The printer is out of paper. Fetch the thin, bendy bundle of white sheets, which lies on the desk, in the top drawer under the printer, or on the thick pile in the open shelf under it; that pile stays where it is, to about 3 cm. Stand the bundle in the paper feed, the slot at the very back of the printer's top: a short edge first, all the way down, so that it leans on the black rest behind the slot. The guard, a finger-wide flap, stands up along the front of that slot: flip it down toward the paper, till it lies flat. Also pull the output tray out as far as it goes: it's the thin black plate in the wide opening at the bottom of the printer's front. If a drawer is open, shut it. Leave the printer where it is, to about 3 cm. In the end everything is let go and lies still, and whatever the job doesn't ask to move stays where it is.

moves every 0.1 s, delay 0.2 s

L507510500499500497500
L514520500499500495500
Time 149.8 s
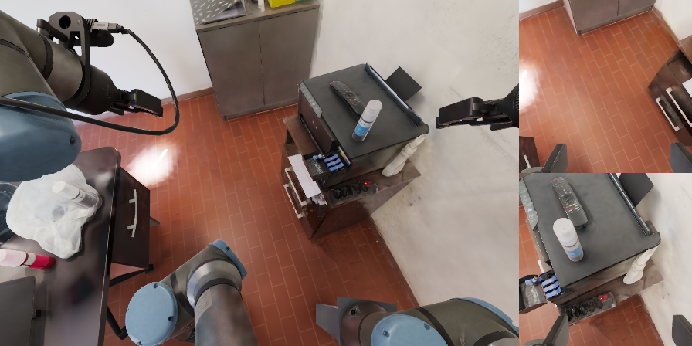C561 R587591319506587548599499489087 L429593340508588547599499485088

L526536500498499490500
L533545501497499487500
L540555501496499484492
L543558501496499483492
L544561501496498483489
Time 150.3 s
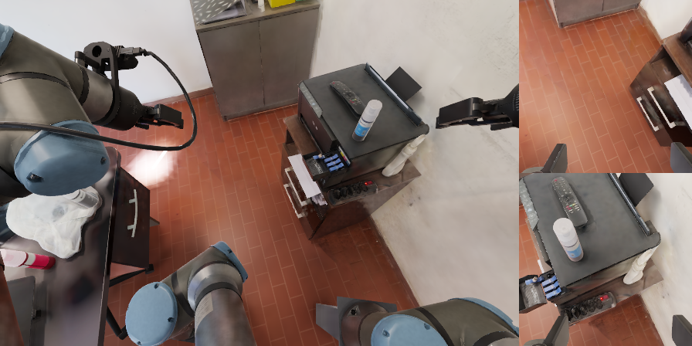C561 R587591319506587548599499489087 L439607340519587545598485486087

L544561501496498483500
L544562501496499483493
L544561500496499483500
L544561500495499483493
L545561500495499482500
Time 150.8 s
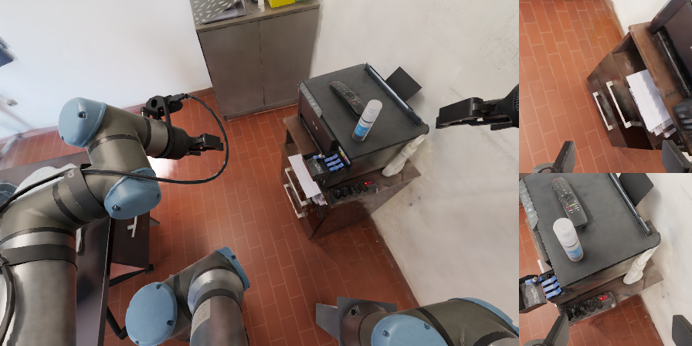C561 R587591319506587548599499489087 L459635340542582540591459490075

L544560501495499482493
L543559501496499483500
L539554500496499485494
L536550499496499486500
L531543500497499488495
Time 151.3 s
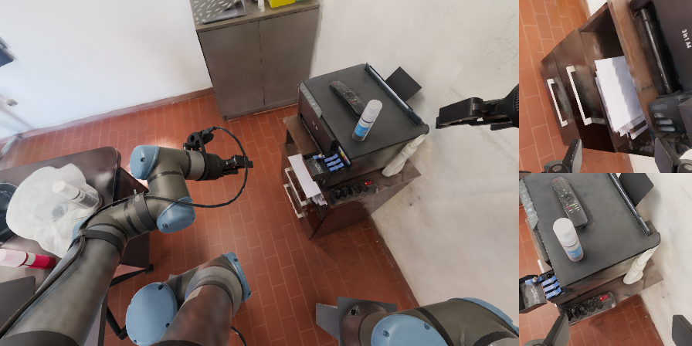C561 R587591319506587548599499489087 L479662341562570535576435495065

L530541500497499488500
L528538500497499489500
L527537499497499489500
L527537499497499490500
L527537499497499489500
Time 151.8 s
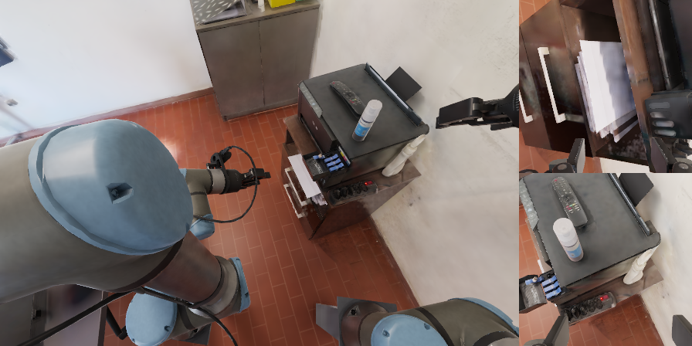C561 R587591319506587548599499489087 L493682341574558533562422500060

L528538500497500489494
L528539500497500489494
L530542500497499488491
L532545500496499487500
L533546499496499487495
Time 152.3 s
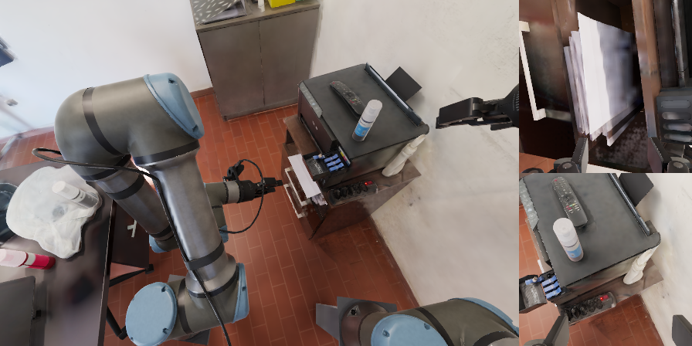C561 R587591319506587548599499489087 L506699341583546532548412504055

L533546499496500487500
L526537499497499490500
L521529500498499492500
L510513500499499496500
L505506499
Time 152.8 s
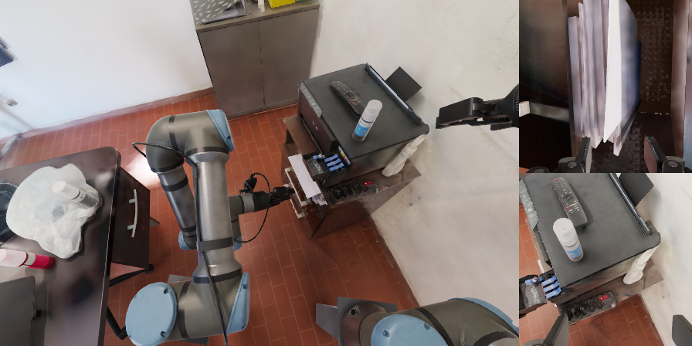C561 R587591319506587548599499489087 L520718341590531531530405509049

hold
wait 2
L511503504
L521506508
L530509511
L530509511
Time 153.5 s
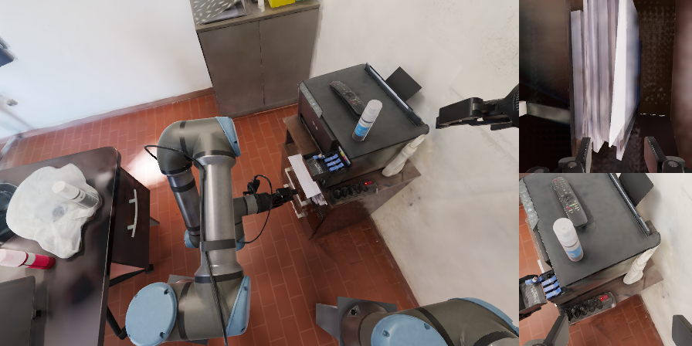C561 R587591319506587548599499489087 L524721342590529532528404510049

L526507509
L521504508
L518503506
L518502506
L511501504500500500460
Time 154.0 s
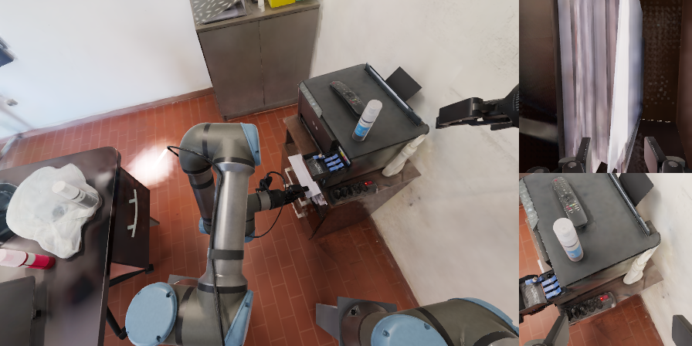C561 R587591319506587548599499489087 L535724347590529532528404510049

L504500502500500500460
L500499501500500500460
L500499501500500500466
L500499501500500500480
L500499500500500500491
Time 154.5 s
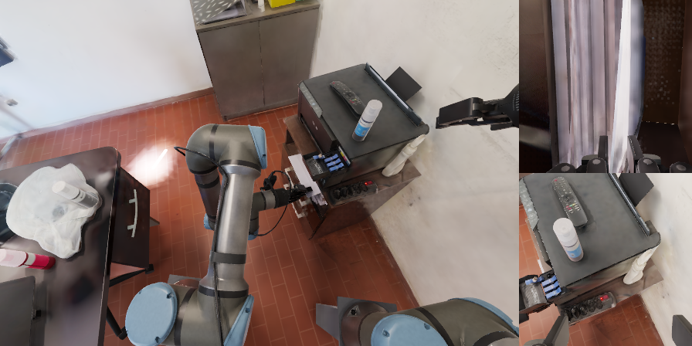C561 R587591319506587548599499489087 L539725348590529531528404510014

hold
hold
hold
hold
hold
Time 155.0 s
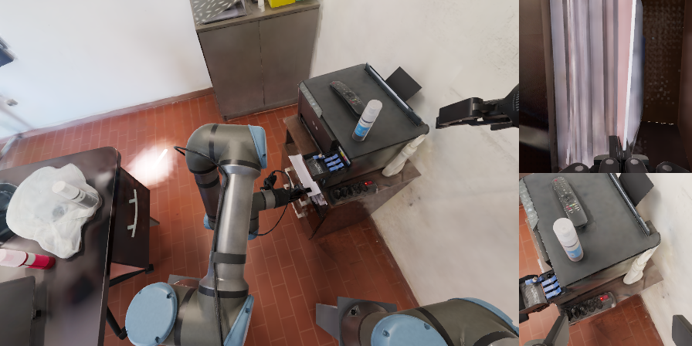C561 R587591319506587548599499489087 L539725348590529531528404510003

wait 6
L490498497
L480495493
L469491490500500501497
L467488489500501502497
L461482489498501507497
L458478488496500511497
L457473489495500514497
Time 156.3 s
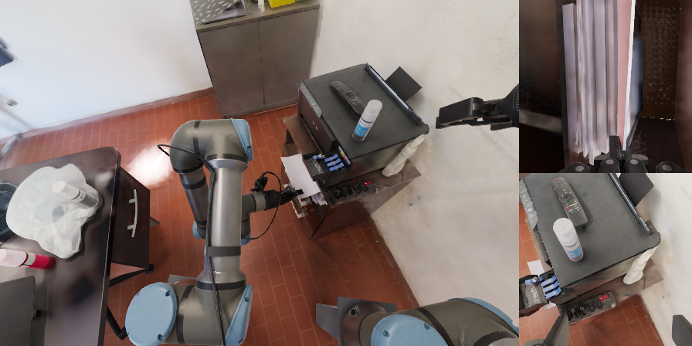C561 R587591319506587548599499489087 L528721344590532531530405511003

L460472491496500514497
L464470495496501514497
L466470496496500514497
L470469499496500514497
L471470499496500514497
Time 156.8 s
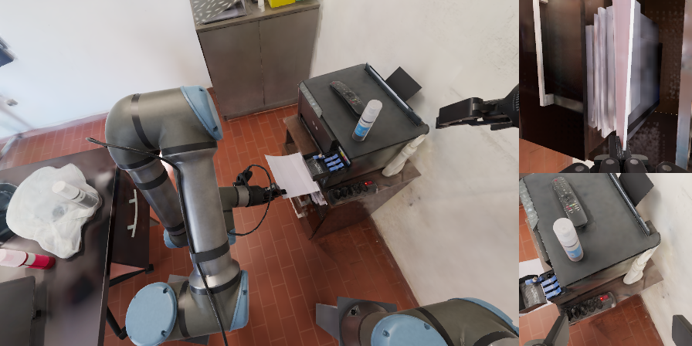C561 R587591319506587548599499489087 L509709340581552527549415517003

L473469501496501513497
L474468501495501513497
L476464503496500512497
L476460504496500512497
L478453506497500510497
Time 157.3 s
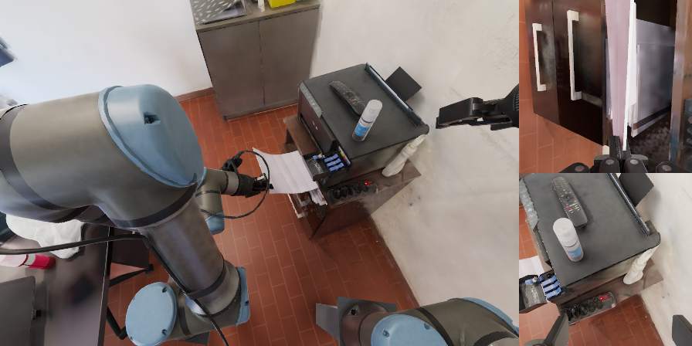C561 R587591319506587548599499489087 L497695340568570522566429523003

L480447509497501510498
L486438514499500506498
L491432517500500503498
L496427519
L497426519
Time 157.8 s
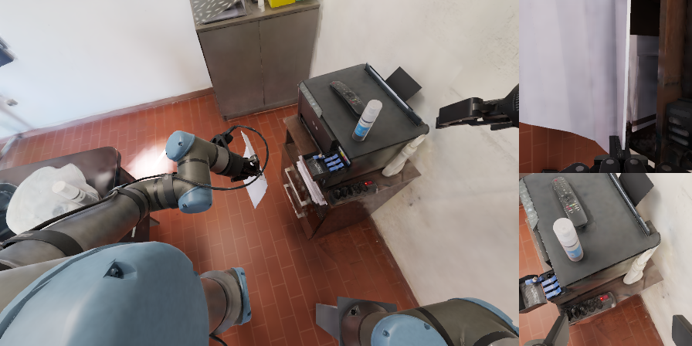C561 R587591319506587548599499489087 L488671343557580519576440526002

L498426519
L498427519500501499497
L501428519500501498497
L504430519
L513432519502500497497
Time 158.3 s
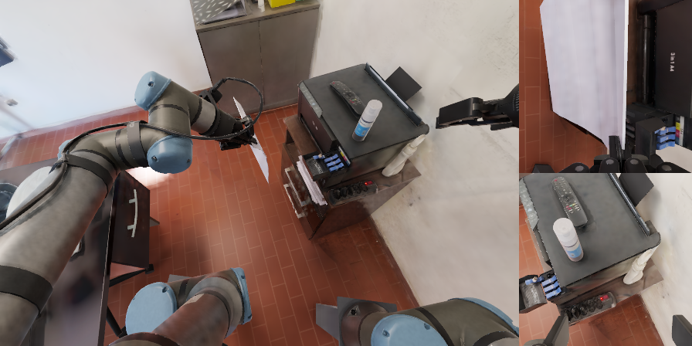C561 R587591319506587548599499489087 L486637352557580519576440525003

L520436519502501496497
L531441519502501495497
L537444519502502494497
L547448518503502493497
L552450518503502492497
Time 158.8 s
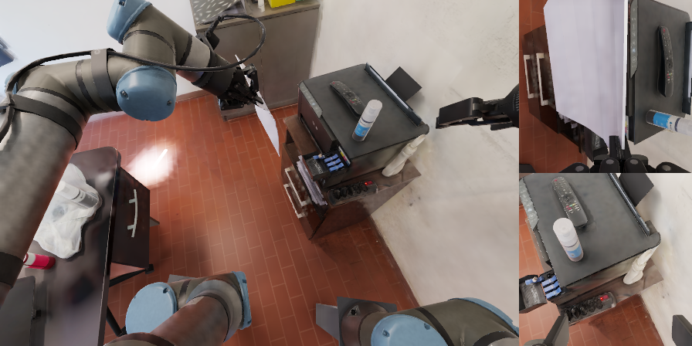C561 R587591319506587548599499489087 L495607361562576520572435523003

L557454518503502493498
L558457518503502493498
L562466518503502495498
L565472518502501495498
L568483517501501497498
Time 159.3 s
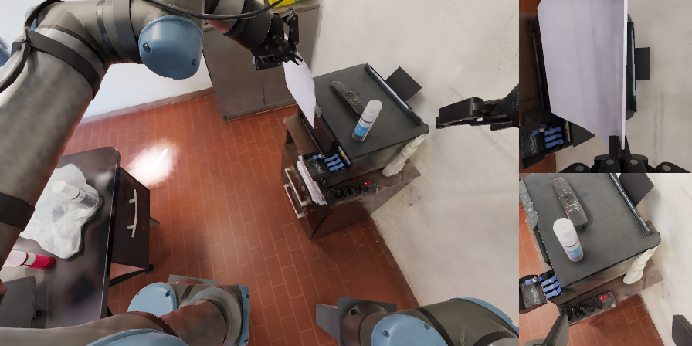C561 R587591319506587548599499489087 L519585369570567522565426517002

L570489516
L573496515
L575498516
L573501515
L571501515
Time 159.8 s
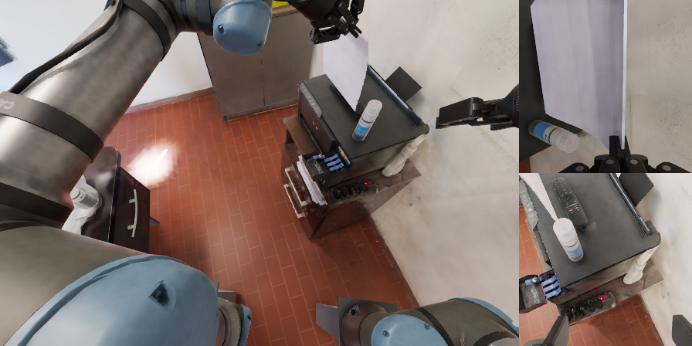C561 R587591319506587548599499489087 L551578376573564522563424515002

L566503513
L563504512
L558505511
L557505511
L545505509
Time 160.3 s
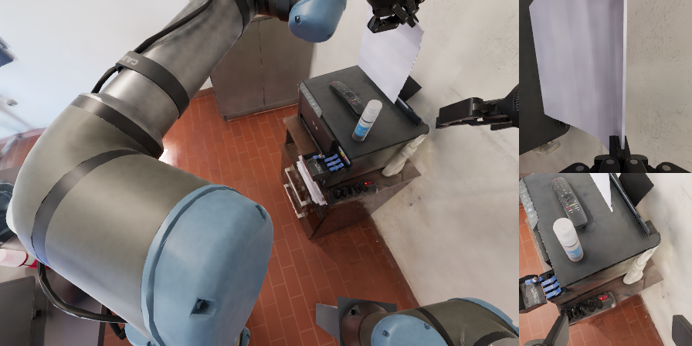C561 R587591319506587548599499489087 L582578382573565522563424515002

L535505506
L517503503
L508502501
L501502500
hold
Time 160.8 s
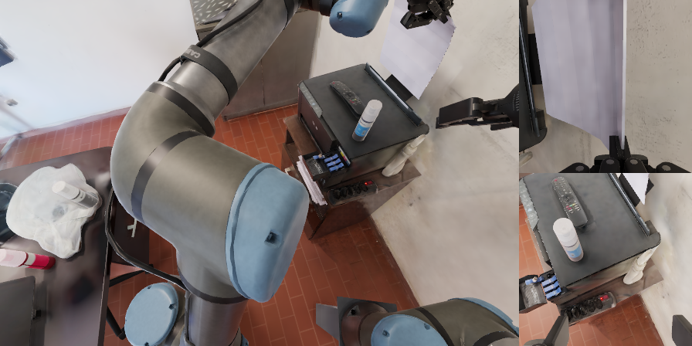C561 R587591319506587548599499489087 L598579385573564522563424515002

hold
hold
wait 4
L506508503
L512515506501500500498
L517522509
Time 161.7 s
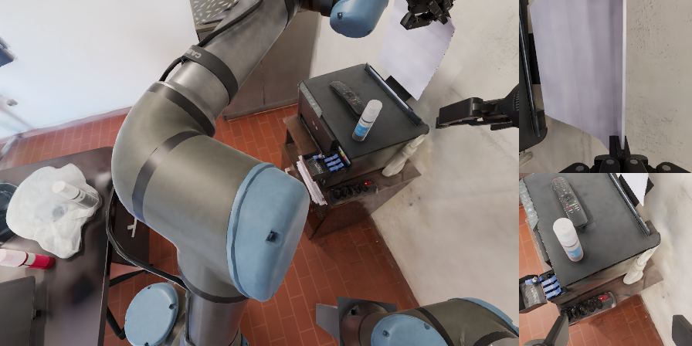C561 R587591319506587548599499489087 L599580385573565522563424515002

L519524509502500501498
L520525509
L521525509
L521524509
L522524508
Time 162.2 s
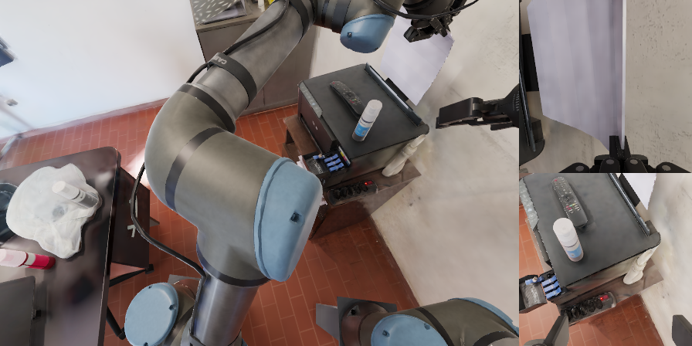C561 R587591319506587548599499489087 L607590389572565523564424514002

L521523507
L520524507500500502498
L518525507499500504498
L517526506498501506498
L515526506498501506498
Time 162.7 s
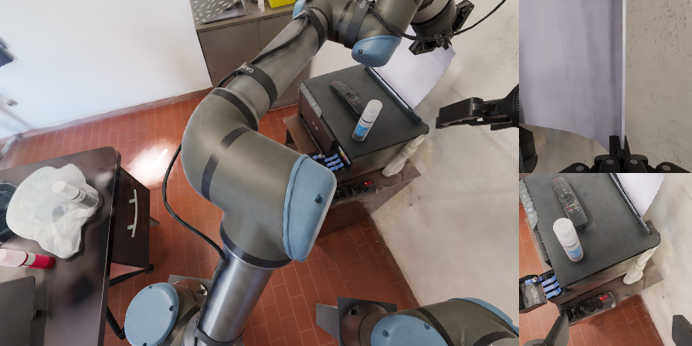C561 R587591319506587548599499489087 L616601393572566523565425514002

L515527506498500507498
L513525505498500506498
L512524504498500505498
L508521503
L506519502
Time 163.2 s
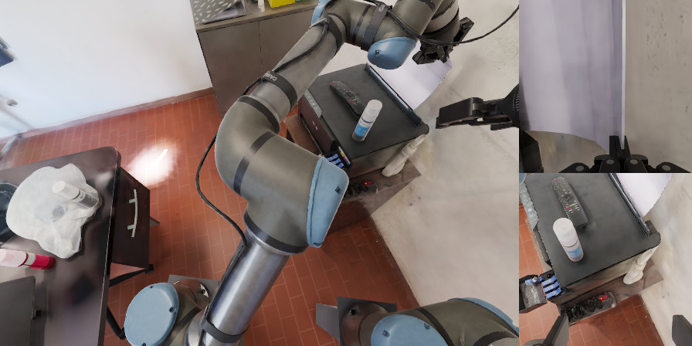C561 R587591319506587548599499489087 L623613395565573520572432516002

L504517502
L505518501
L503512501
L501506500
hold
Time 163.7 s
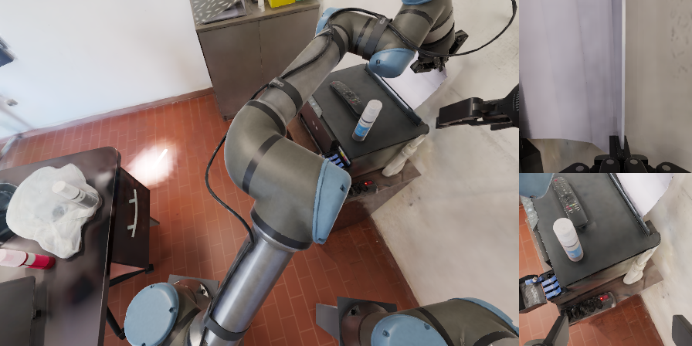C561 R587591319506587548599499489087 L626621396564574520573433516002

hold
hold
hold
L500500501500500500520
L500499501500500500520
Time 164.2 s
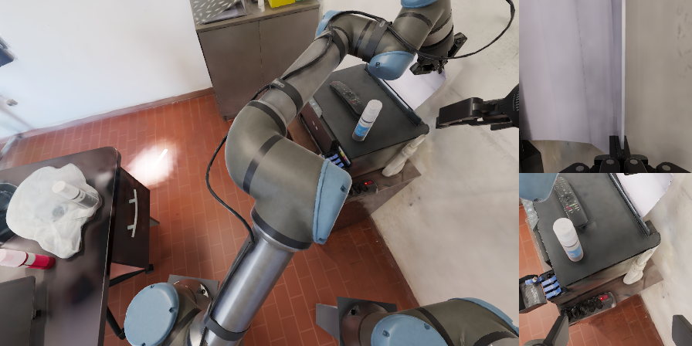C561 R587591319506587548599499489087 L626622396564574520573433516002

L500499500500500500520
L499501500500500500508
hold
hold
L500497500
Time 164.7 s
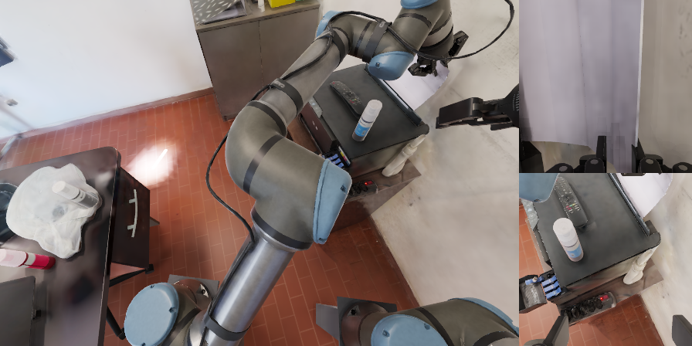C561 R587591319506587548599499489087 L626622396564574520573433516022

L500497500
hold
hold
hold
L493492498
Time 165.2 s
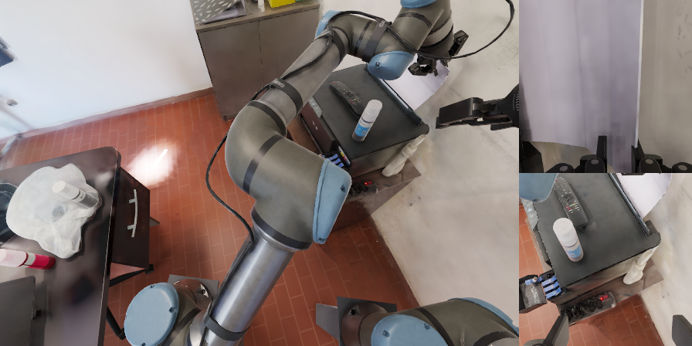C561 R587591319506587548599499489087 L626622396564574520573433516022

L486484496
L478482496500500501500
L475486498499499501500
L470505507498498503492
L466520514497497504492
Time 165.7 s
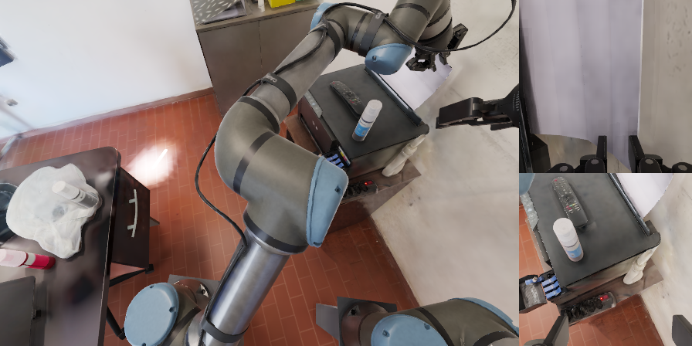C561 R587591319506587548599499489087 L620617395564575520573434516022

L459538523496496506484
L454543526496496506491
L460545527496496505486
L470543524497497504494
L486543520498498502495
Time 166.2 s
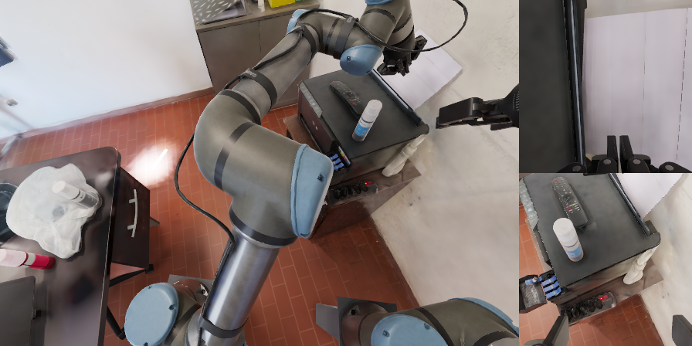C561 R587591319506587548599499489087 L603628403557580519576440524006

L494546518
L500540514
L501534511
L501520506
L501511503
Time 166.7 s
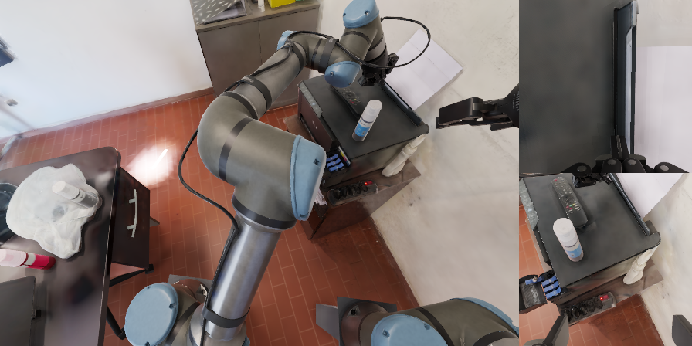C561 R587591319506587548599499489087 L597646412555582519577442526000

L500503501
L501504500
L500504500
L500504500
L500503500
L500502500
